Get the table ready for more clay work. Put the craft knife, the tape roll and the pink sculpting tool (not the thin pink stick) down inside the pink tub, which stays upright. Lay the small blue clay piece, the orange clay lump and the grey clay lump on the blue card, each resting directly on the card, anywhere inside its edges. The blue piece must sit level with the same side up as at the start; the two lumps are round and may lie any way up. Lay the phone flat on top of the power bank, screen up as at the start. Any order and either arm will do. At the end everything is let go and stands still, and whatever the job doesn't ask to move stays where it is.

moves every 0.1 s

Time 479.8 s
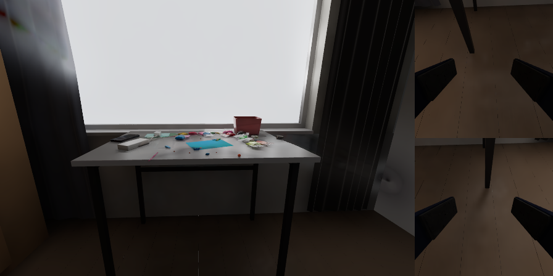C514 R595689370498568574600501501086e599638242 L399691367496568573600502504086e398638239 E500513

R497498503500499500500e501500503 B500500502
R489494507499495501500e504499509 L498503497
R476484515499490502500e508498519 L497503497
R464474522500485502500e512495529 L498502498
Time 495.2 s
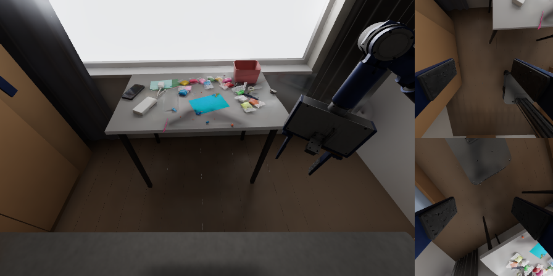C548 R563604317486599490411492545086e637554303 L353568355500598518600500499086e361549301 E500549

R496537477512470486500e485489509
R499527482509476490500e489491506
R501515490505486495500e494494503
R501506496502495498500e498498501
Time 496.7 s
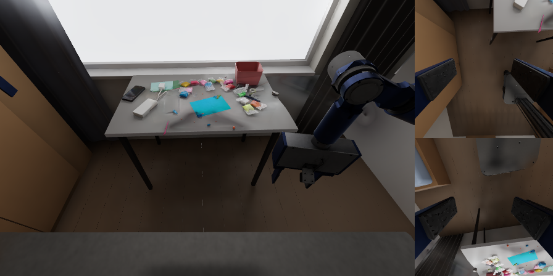C548 R560617311500600499401500516086e630554306 L351570355500598518600500499086e358551301 E500549

B519504503
B519504503
B519504503
B518505503
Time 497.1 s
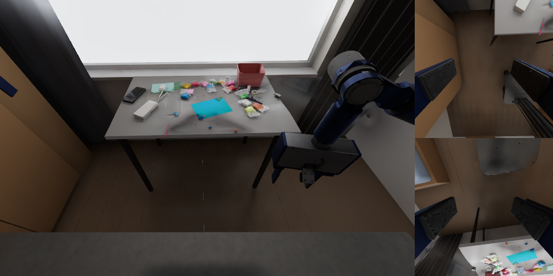C549 R559616310500600500401500516086e629552305 L349569353500598518600500500086e357550299 E500549

B518505503
B518505503
B518504503
B518504503
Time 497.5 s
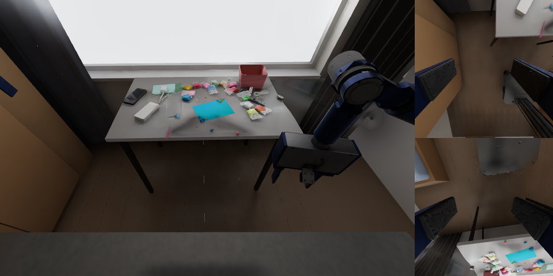C548 R559615310500600500401500516086e628552305 L349569353500598518600500500086e356550299 E500549

B518504503
B518504503
B519504503
B519504503
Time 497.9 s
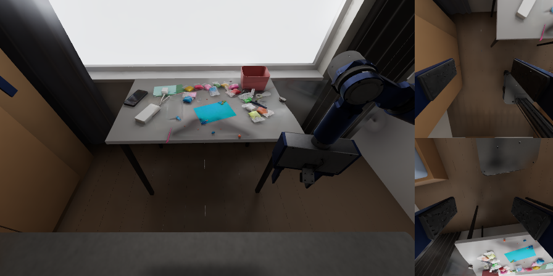C549 R560617308500600500401500516086e629554303 L350571353500598518600500499086e358552299 E500549

B519504503
B518504503
B518504503
B518505502
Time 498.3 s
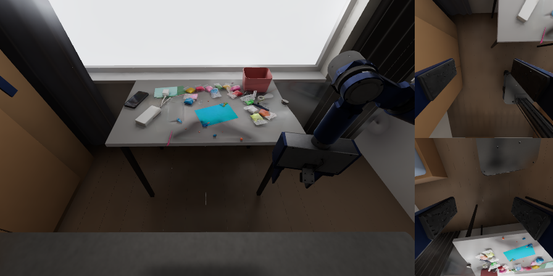C548 R559618311500600500401500516086e628555306 L349571354500598518600500500086e357552300 E500549

B518505503
B519505503
B519504503
B519504503
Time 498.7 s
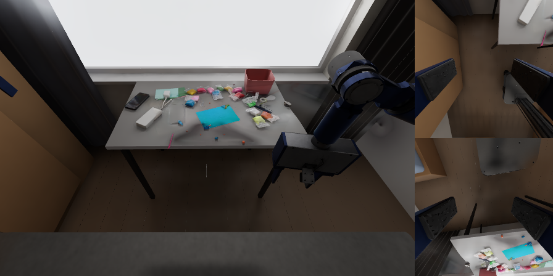C549 R559618308500600500401500517086e628555302 L350572355500598518600500498086e357552300 E500549

B518504503
B518504503
B518504503
B518504503
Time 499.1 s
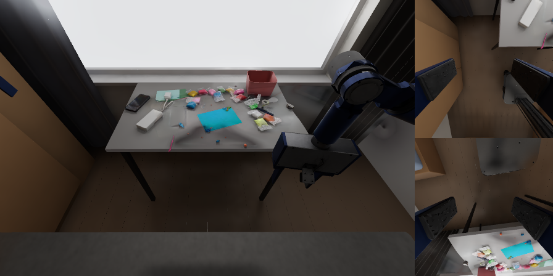C549 R563617307500600500402500519086e632554301 L354571357500598518600500497086e360552302 E500549

B519504503
B519504503
B519505503
B518505503
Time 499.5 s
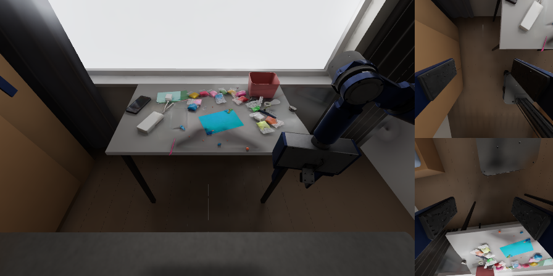C549 R561617309500600500401500515086e630554305 L351570352500598518600500500086e358551298 E500549

B518505503
B518504503
B518504503
B518504502
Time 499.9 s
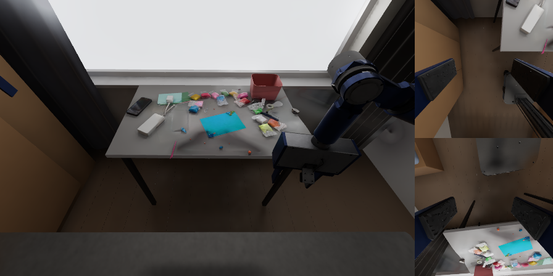C549 R561621315500600500401500516086e630557310 L350574359500598518600500500086e358555304 E500549

B518504502
B519504503
B519504503
B519504503
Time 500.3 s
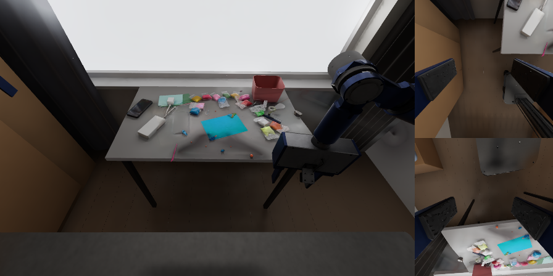C549 R566614310500600500401500516086e635551305 L356568355500598518600500499086e363549301 E500549

B518504503
B518504503
B518504503
B518505503
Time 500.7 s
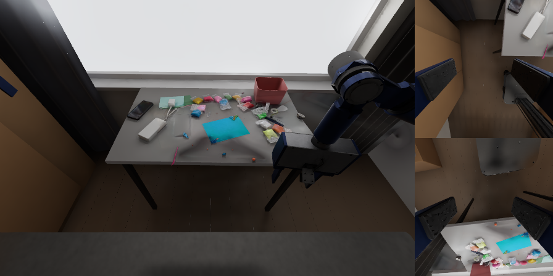C548 R560616310500600500401500517086e629553305 L350570356500598518600500499086e357550302 E500549

B519505503
B519505503
B519504503
B518504503
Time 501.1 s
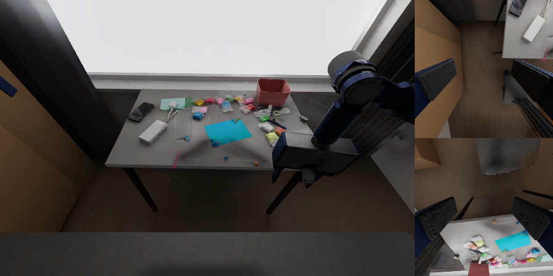C549 R559618309500600500401500516086e629555304 L349572353500598518600500500086e357553299 E500549

B518504503
B518504503
B518504503
B519504503
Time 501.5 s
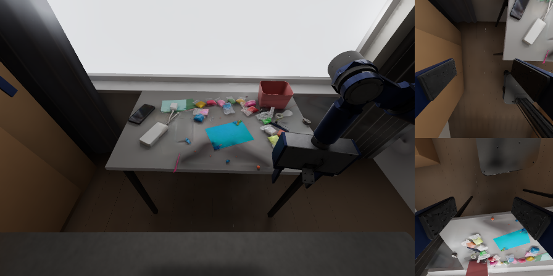C549 R560618309500600500401500516086e629555304 L350572354500598518600500499086e357553300 E500549

B519504503
B519504503
B518504503
B518504503
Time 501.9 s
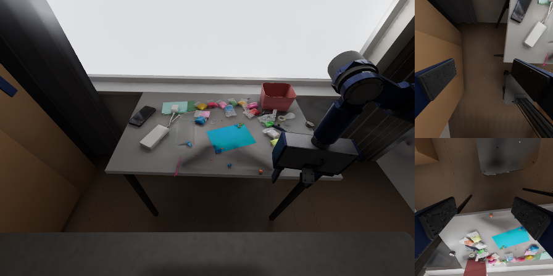C549 R560620311500600500401500516086e629557306 L350574356500598518600500499086e357555301 E500549

B518505503
B518505503
B519505503
B519504503
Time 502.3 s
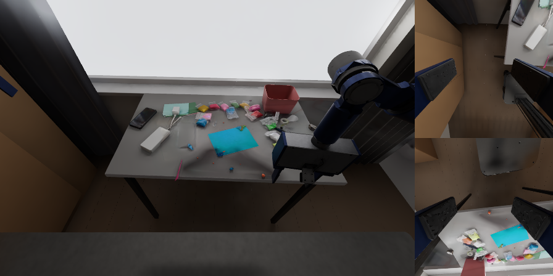C548 R560614312500600500401500516086e629551306 L350568357500598518600500499086e358549302 E500549

B519504503
B518504503
B518504502
B518504502
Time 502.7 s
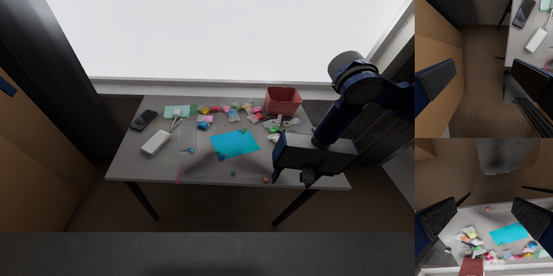C549 R563617308500600500401500516086e632554303 L354570354500598518600500499086e361551299 E500549

B518504503
B519504503
B519504503
B519504503
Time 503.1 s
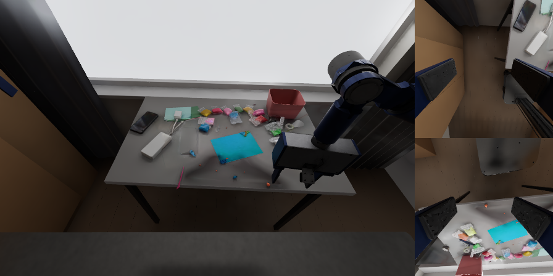C549 R563616309500600500401500516086e632553304 L353569354500598518600500499086e360550300 E500549

B518504503
B518505503
B518505503
B518505503
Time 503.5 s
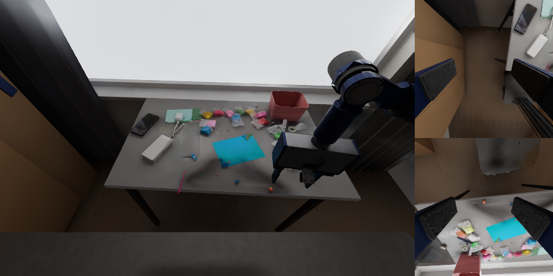C549 R560617310500600500401500517086e629554305 L350571355500598518600500499086e357551301 E500549

B519504503
B519504503
B519504503
B519504503
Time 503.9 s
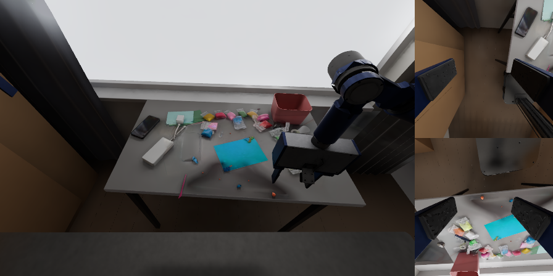C549 R561616309500600500401500516086e630553304 L351570353500598518600500499086e358550299 E500549

B518504503
B518504503
B518504503
B518504503
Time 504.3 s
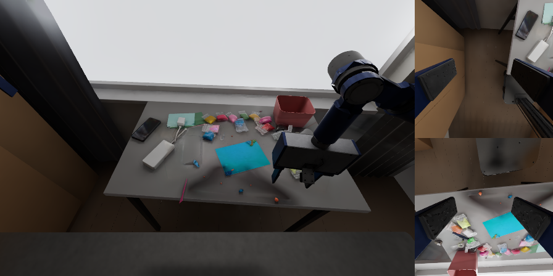C549 R560617309500600500401500516086e630554304 L350570352500598518600500500086e358551298 E500549

B519504503
B519504503
B519504503
B519504503
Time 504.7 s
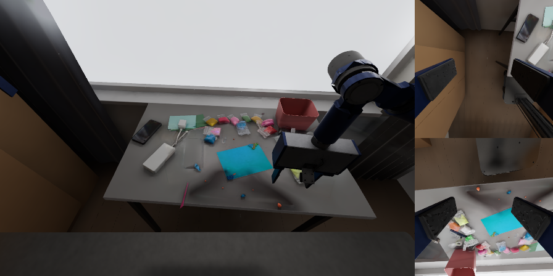C548 R559617309500600500401500516086e628554304 L349571353500598518600500500086e357552299 E500549

B518505503
B518505503
B518505503
B518504503
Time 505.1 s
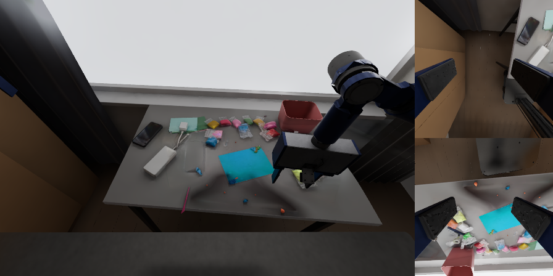C548 R558616310500600500401500516086e627553305 L347570353500598518600500500086e355551299 E500549

B519504503
B519504503
B519504503
B519504503
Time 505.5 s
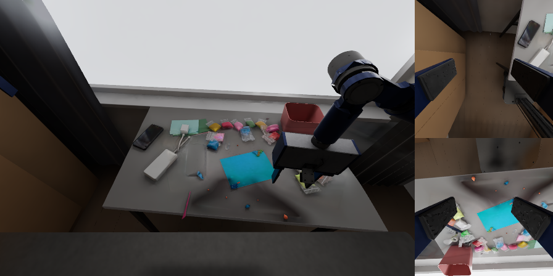C549 R560621310500600500401500515086e630557306 L350574352499598518600500501086e358555298 E500549

B518504503
B518504503
B518504503
B518504502
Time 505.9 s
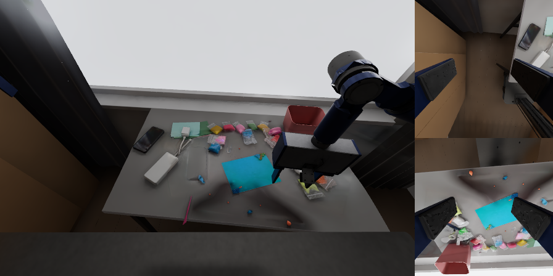C549 R558619310500600500401500517086e628556305 L349573356500598518600500499086e356554301 E500549

B519504502
B519504503
B519504503
B519504503
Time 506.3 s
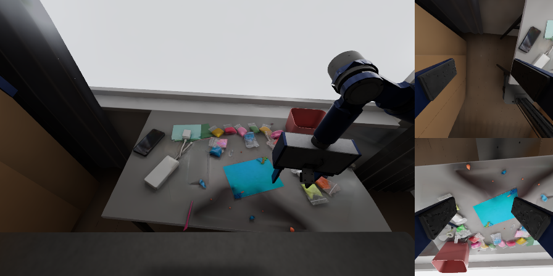C548 R564616308500600500401500516086e633553303 L354569352500598518600500500086e361550298 E500549

B518504503
B518505503
B518505503
B518505503
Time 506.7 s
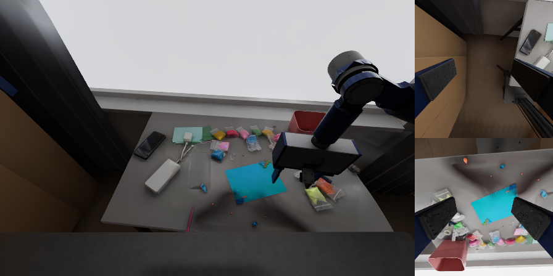C549 R564617306500600500401500516086e633554302 L354571350500598518600500500086e362552295 E500549

B519504503
B519504503
B519504503
B514503502
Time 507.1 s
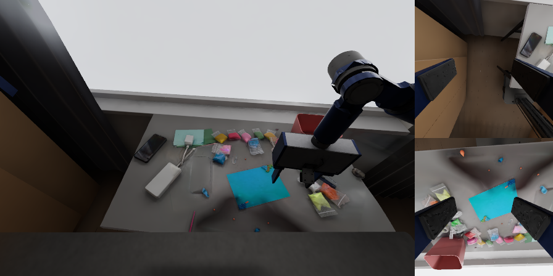C549 R562614310500600500401500515086e631551306 L352568353500598518600500500086e360549299 E500549

B509502501
hold
hold
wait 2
R504509497500500499500e503503498
